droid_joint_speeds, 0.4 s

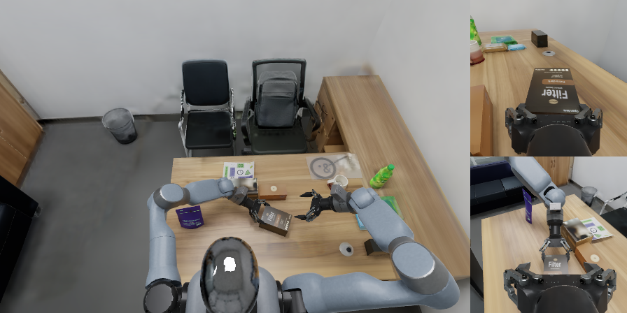R joints -60 -45 2 110 89 14 -54, 375 -286 286, 25 66 -71, 93 -38 -3, 102. L joints 151 80 -80 -67 -78 -18 46, 414 -195 62, -34 -79 -51, -92 39 1, 88. Camera -89 -14 1349, 57 0 -82, -1 -100 -1

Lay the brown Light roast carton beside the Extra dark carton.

[0.00, 0.00, 0.00, 0.00, 0.00, 0.00, 0.00, 0.00, -0.03, -0.01, -0.01, -0.03, 0.00, 0.02, 0.00, 0.53]
